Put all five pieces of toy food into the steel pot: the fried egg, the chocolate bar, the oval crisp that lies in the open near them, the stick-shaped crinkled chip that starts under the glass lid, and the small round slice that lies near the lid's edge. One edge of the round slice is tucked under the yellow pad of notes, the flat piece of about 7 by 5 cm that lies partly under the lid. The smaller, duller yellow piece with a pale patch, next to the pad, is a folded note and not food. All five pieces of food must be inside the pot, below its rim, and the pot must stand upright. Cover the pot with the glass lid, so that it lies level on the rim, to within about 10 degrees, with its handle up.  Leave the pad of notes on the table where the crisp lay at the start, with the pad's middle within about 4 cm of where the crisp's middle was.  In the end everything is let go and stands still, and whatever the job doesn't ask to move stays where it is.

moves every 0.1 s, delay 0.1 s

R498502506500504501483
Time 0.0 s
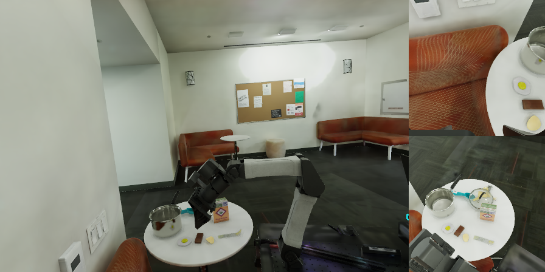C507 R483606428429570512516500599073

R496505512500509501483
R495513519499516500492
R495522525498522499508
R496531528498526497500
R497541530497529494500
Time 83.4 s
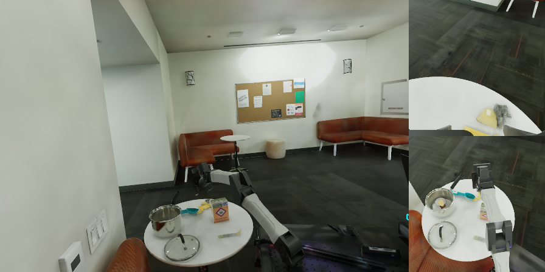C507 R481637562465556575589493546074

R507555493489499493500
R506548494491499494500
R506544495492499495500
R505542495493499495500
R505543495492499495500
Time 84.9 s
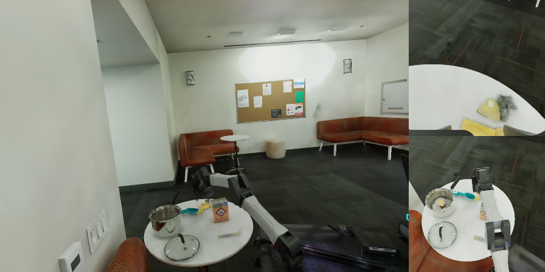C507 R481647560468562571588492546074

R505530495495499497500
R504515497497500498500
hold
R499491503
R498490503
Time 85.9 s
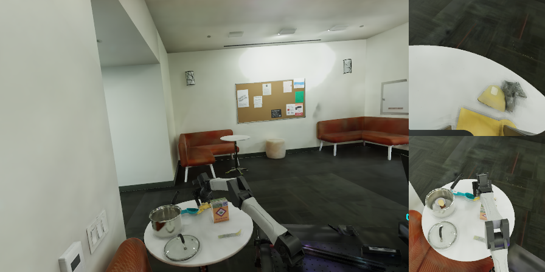C507 R483656559470567568588492547074

R500498500
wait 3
R501501500
R502501500
R502503500
R502505499
R502507499
R502509499499500499500
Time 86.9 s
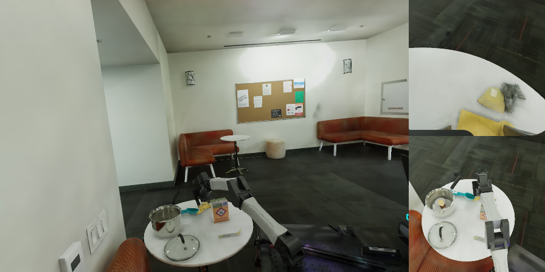C507 R483656559470567568588492547074

R501507500
R500506501500500500500
R500506501
R500506501
R500506501
R500506501
R500506501
R500506501
R500506501
R500506501
R500506501
R500505501
R500504501
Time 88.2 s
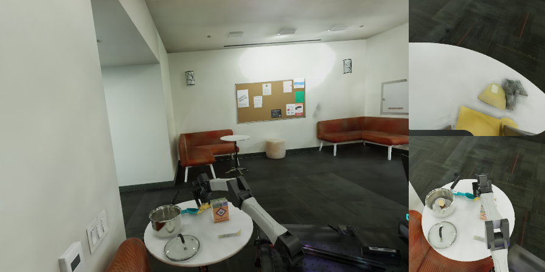C507 R483658558470568567588492547074

R500503501
R500503500
R501503500
R501503499
R501503499
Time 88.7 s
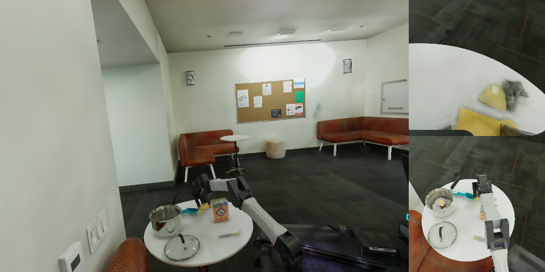C507 R483658559470567568588492547074

R501503499
R501503499
R501503499
R501502499
R502503499
R501502499499500499471
R501502499499500499471
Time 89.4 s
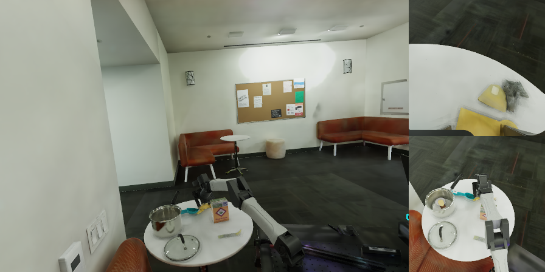C507 R483658559470567568588492547069

R501502499499500499483
R501502499499500499485
R501502498499500499485
R501502498499500499485
R501502498
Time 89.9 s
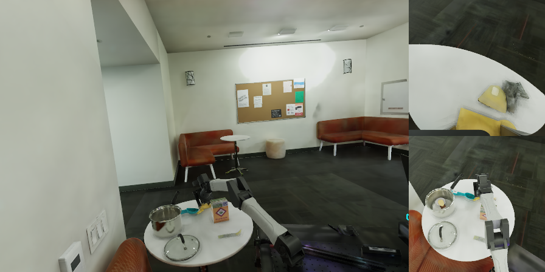C507 R483658559469567568588492547061

R501502498
R501502498
R501502498
R501502498
R501502498
R501502498
R501502498
R501502498
R501502498
R501502498
R501502498
R501502498
R500480500502500502490
R498458502505500504490
R498449503506500504490
R498441504508500505490
R501420499509499506490
R499421501510499507490
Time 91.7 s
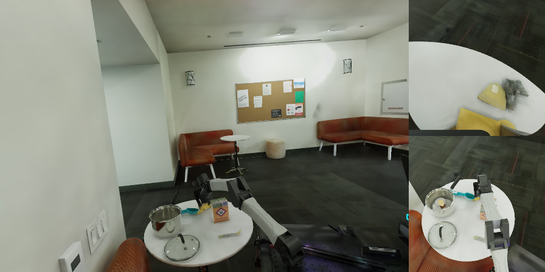C507 R484658558470569566587492548061

R497422505512499508490
R493427511514500509490
R496415505514499510490
R497421505513499510490
R496424506513499510490
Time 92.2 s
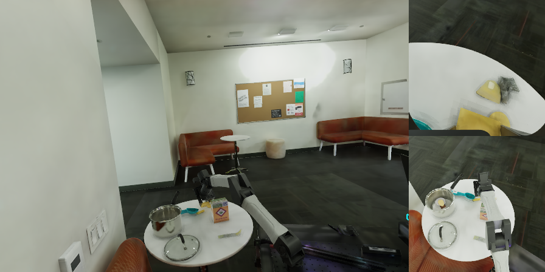C507 R485651555471570565587491548061

R492426511515499510490
R489418496514496511490
R489424495513497510490
R488425499514497511490
R486425509516498512490
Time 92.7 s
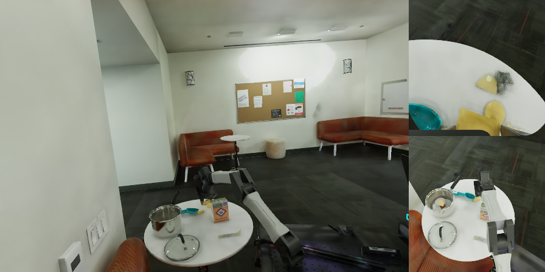C507 R488645551470571564587492549061

R483417494516496512490
R483422494515496511490
R482424498516496512490
R480425506517496513490
R479428494515496512490
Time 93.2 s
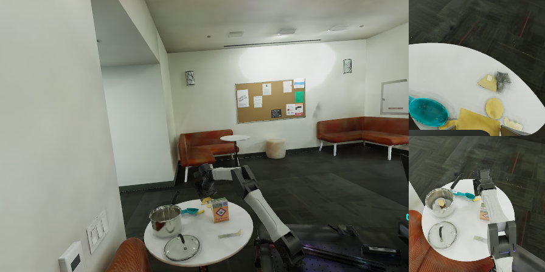C507 R488640548469570564586492551061

R477428482514496512490
R477428484514496512490
R475426495516497513490
R479428507517499514490
R482431500515499514490
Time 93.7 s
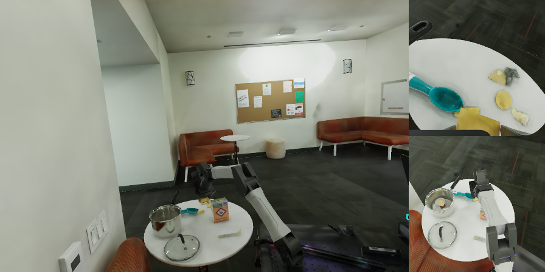C507 R485637540467572561583492555061

R479432487514499513490
R480432489514499513490
R478431497515499514490
R474432491515500515490
R476436483513500515490
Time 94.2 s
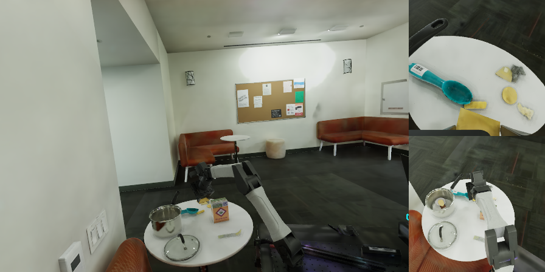C507 R483635534465572560582492557061

R476437472512500515490
R475435483514501515490
R475434482514501516490
R477436482514502517490
R484444473513502516490
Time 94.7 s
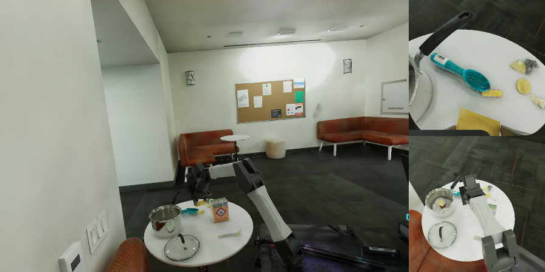C507 R479633521463574557579493561061

R485448469512502516490
R484448478513502517490
R486451481513502518490
R490456483513502519490
R491456489513502518490
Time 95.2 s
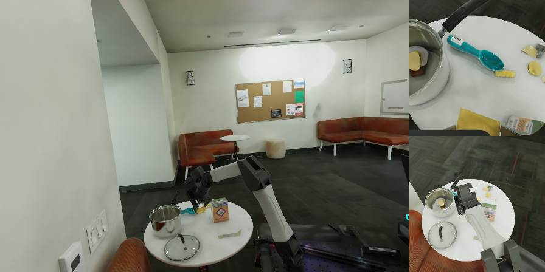C507 R481635506463576554578493563061

R491458488513502518490
R490460488514501519490
R490459491513501519490
R490463490513501518490
R488466490513501519490
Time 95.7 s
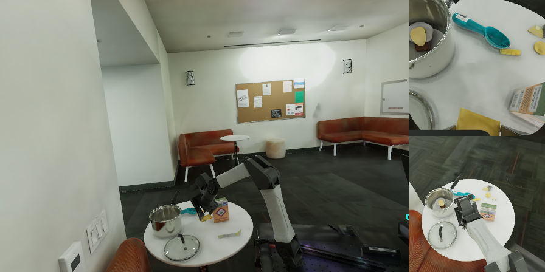C507 R487640494462577552576494564061

R488467490512501519490
R487471488512500519490
R485473489512500519490
R485475489512500519490
R483479489511500519490
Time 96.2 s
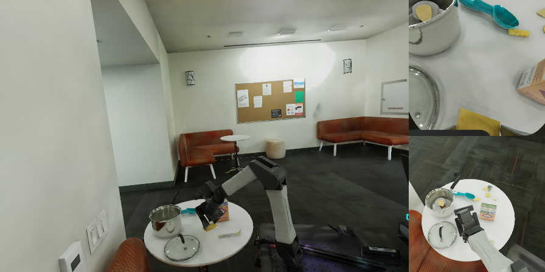C507 R492648483461577550574494567061

R481482491511500519490
R480483493511501519490
R478476499512501519490
R475473505512502519490
R475475507510502518490
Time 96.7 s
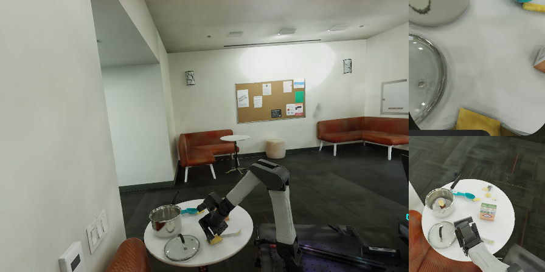C507 R495658474460577549572494569061

R477480506508502516490
R479483505507502515490
R481486504506502513490
R483488503505502512490
R484491501504502510490
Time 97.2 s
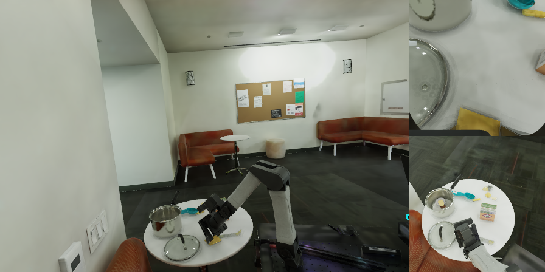C507 R494658474456574551573496569061

R485492501504501510490
R486495501504501509490
R488498500503501509490
R489499500503501508490
R490499499502501507490
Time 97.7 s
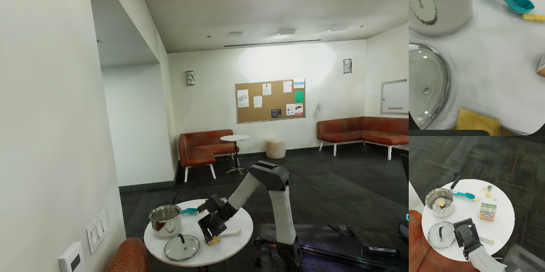C507 R493658475454571553573496568061

R491499499501501506490
R493498498501501505490
R493499497501501505490
R494499497501501505490
R494499497501501505490
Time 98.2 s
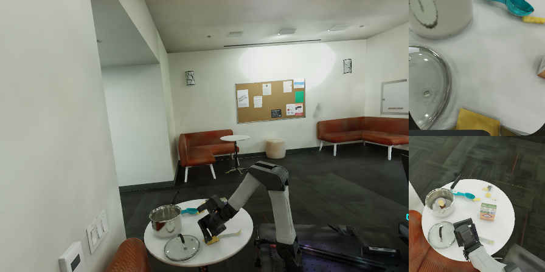C507 R492658475453570554573497568061

R494499497500501504490
R494498497500501504490
R494498497500501504490
R494498497500501504490
R494498497500501504490
R494498497500501504490
R494499497500501504490
R494498497500501504514
R494499497500501504514
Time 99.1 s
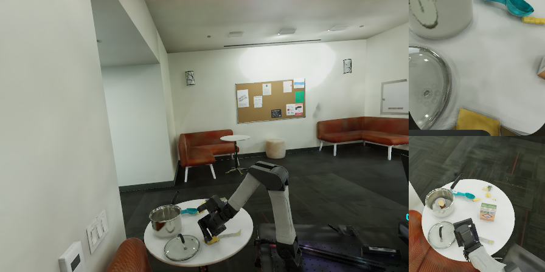C507 R492658475453570554573497568061

R494498497500501504513
R493499496500500504500
R494499496500500504500
R494498496500500504500
R494498496500499504500
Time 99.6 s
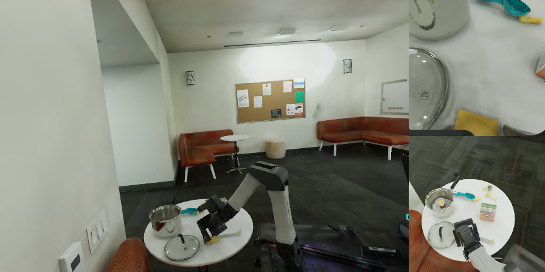C507 R492658476453569555574497567074

R494498496500499503500
R494498496500499503500
R494498496500499503500
R491485498503499506500
R489471500505499510500
R488462501506499512500
R486452502508499514500
R481436516508500515500
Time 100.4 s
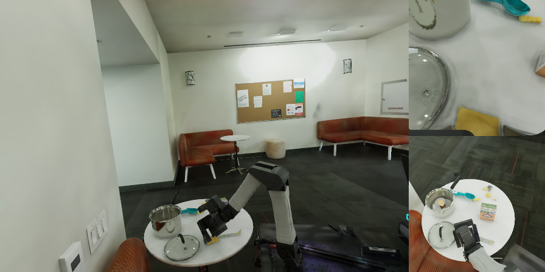C507 R492658475453569555574497567074

R476422530509501515500
R477430529508501514500
R475438535506500510500
R478453537503499505500
R477461541500498501500
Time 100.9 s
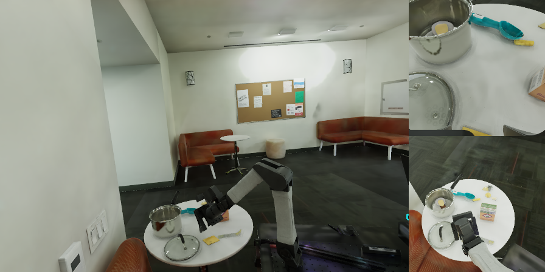C507 R487645481450565557575500566074

R477466543500497499500
R481465539500496499500
R482460537501496500500
R483455538502496502500
R484453540503496503500
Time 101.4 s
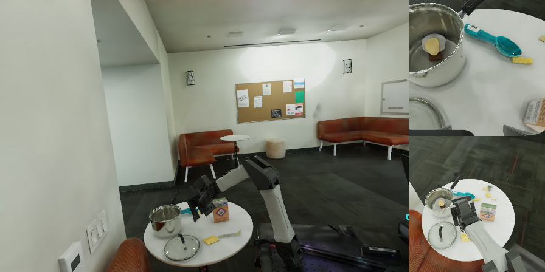C507 R480640496453571553575500566074

R487456541503496503500
R490460542503496502500
R494465545503496502500
R497469547504496502500
R499471535505496502500
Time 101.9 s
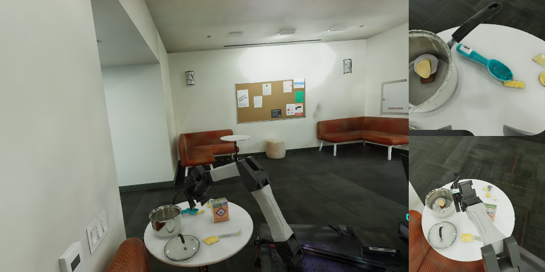C507 R475634511454573550574501568074

R502476535505496502500
R502478538505496503500
R499476537506496504500
R503481542506497503500
R506483541505497503500
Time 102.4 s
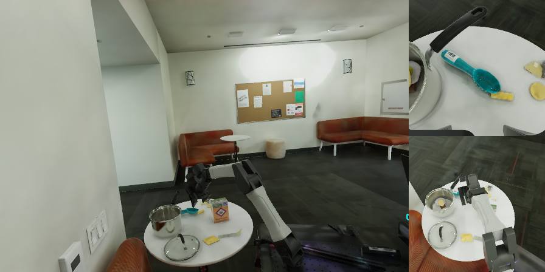C507 R477636523455576547573501568074

R502481536506496503500
R503484530505497503500
R502484525505497503500
R500483524506497503500
R500481523507497504500
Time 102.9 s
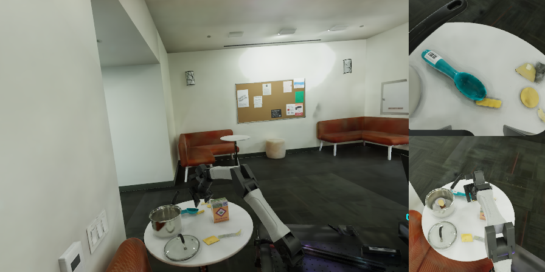C507 R480642533457579544572501569074

R500478521507497504500
R499477519507498504500
R497475519508498505500
R496476517508498505500
R496478517508498505500
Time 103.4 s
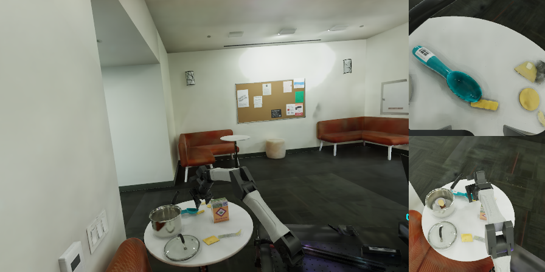C507 R481645535458581541571502570074

R497479518508498505500
R497478519509499505500
R497474519509499506500
R496471519510499506500
R496471518510499506500
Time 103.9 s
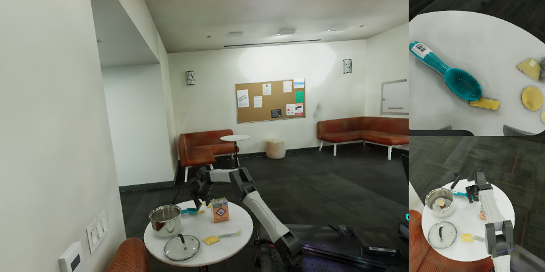C507 R482648535458582540571502570074

R495471518510499506500
R495471518510499506500
R495471517509499506500
R494472515509499505500
R494475512507499505500
R495481507505500503500
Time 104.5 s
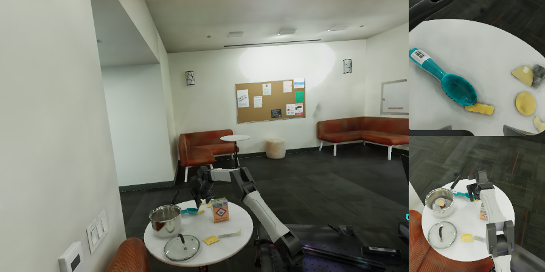C507 R482645538456578544571501571074

R497488502503500502500
R499492499
R500494498
R501495497
R501496497
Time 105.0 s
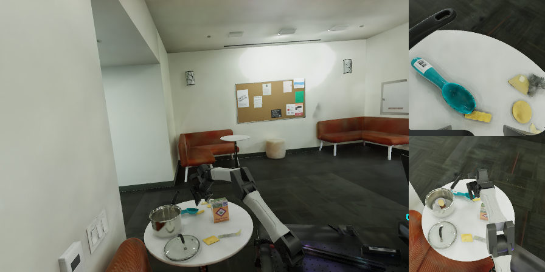C507 R480642540454575546570500571074

R501499497
R501503496
R501506497
R502507498
R501504499
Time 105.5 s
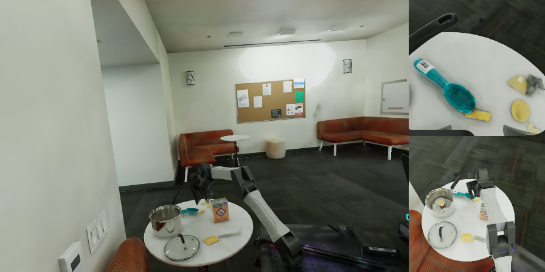C507 R481640540453575547570500571074

R501504499
R501503500
R501503500
R500502500
R500502500
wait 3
R495506499499500499500
R491510497498499498500
R490516499497500498500
R490524500496501497500
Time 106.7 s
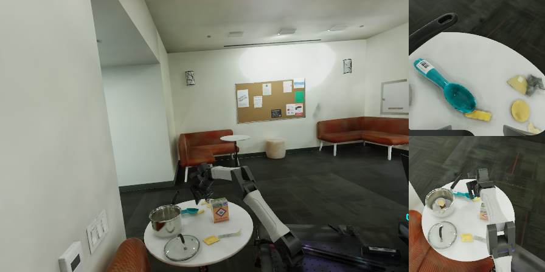C507 R480639540453574547570499571074

R492538498493501495500
R496547495491502493500
R499548494491503494500
R501544493492503494500
R500537494493502496500
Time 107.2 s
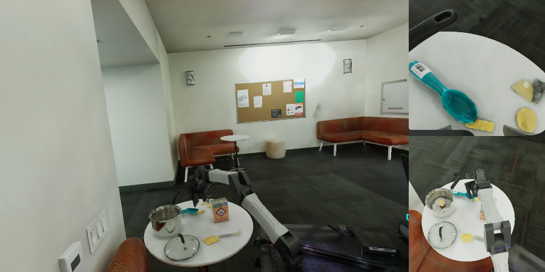C507 R477645542455576547570498571074

R500536495494502496500
R500535495494501497500
R500534495494501497500
R500533495495501497500
R500534496495501497500
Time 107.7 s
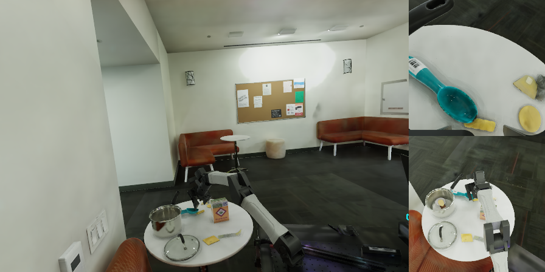C507 R478649542456577546571498571074

R500535496495502497500
R501536497495502498500
R502534498495502498500
R502532498495502498500
R501527499496502498500
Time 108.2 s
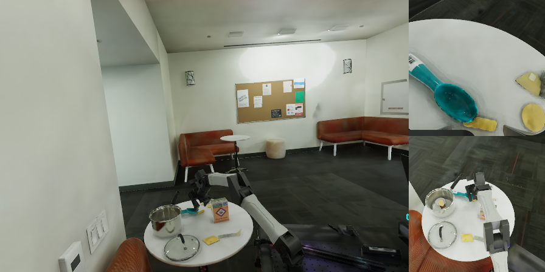C507 R478652541457578545571498570074

R501525499496501499500
R500525499496501499500
R500524499496501499500
R500524498496501499500
R500521499497501499500
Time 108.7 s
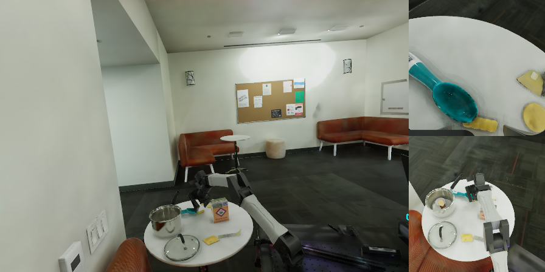C507 R478655541458579544571499570074

R500511500
hold
hold
hold
hold
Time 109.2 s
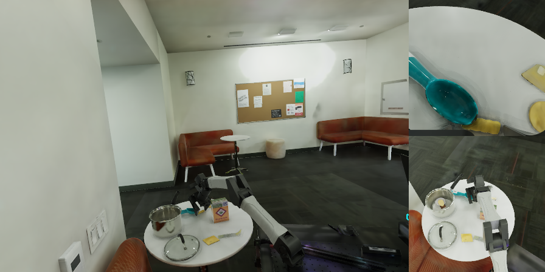C507 R478659541459580543572500569074

hold
hold
R499498501500500500466
R497496503501500500466
R498498501500500500479
